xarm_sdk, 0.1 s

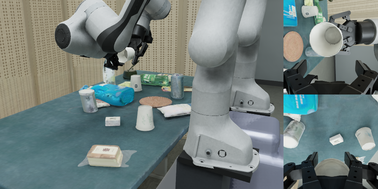R 426 31 222, -4 58 -82, -100 -4 1, 47. L 384 132 276, 3 -97 -26, -3 -26 97, 85. Camera -196 990 428, 48 -83 -30, -86 -50 0
right.set_servo_cartesian([426.4, 30.6, 221.8, 179.0, 35.4, -88.1])
right.set_gripper_position(473)
left.set_servo_cartesian([384.2, 132.0, 276.1, 104.8, -1.9, 1.1])
left.set_gripper_position(849)

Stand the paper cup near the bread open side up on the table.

right.set_servo_cartesian([423.8, 49.9, 230.9, 180.3, 42.7, -85.7])
right.set_gripper_position(472)
left.set_servo_cartesian([385.8, 130.4, 274.6, 102.2, -0.1, 3.9])
